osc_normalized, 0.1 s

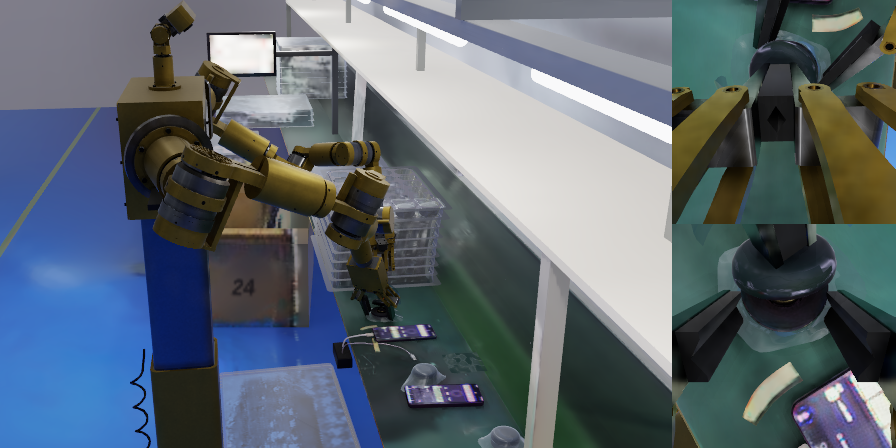R 457 80 19, 27 43 -86, 85 -52 1, 54. L 469 106 66, 4 -33 -94, -100 -9 -1, 0. Camera 83 -1766 958, 13 93 -34, 99 -14 0

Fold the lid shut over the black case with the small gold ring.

[0.000, 0.000, 0.000, 0.000, 0.000, 0.000, 0.17, -0.008, -0.010, -0.012, 0.000, 0.000, 0.000, 1.00]
